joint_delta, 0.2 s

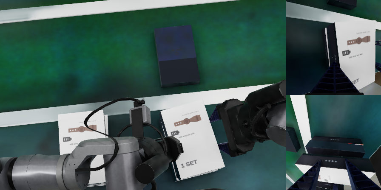R joints -28 -69 28 -125 -77 74 40, 295 -179 110, 9 30 -95, -98 -15 -14, 58. L joints -54 31 -60 -128 39 87 -9, 275 -58 109, 29 -37 -88, 4 -92 39, 0. Camera 139 16 1079, 27 -3 -96, -11 -99 0

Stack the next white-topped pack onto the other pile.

R499499495495490500498499 L497498505494501499498500
